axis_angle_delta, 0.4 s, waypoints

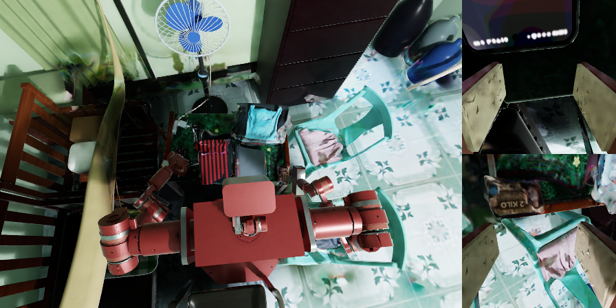R 282 -317 212, 48 -4 -88, 87 -8 48, 51. L 408 368 32, -3 15 -99, -35 -93 -13, 44. Camera -35 42 1453, 36 -2 -93, -9 -100 -1

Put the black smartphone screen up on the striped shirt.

right position: 0.0 0.0 0.0; gripper: 5.0
left position: 1.0 0.5 0.2; rotation: -0.05 0.04 -1.00 17.2; gripper: 4.2
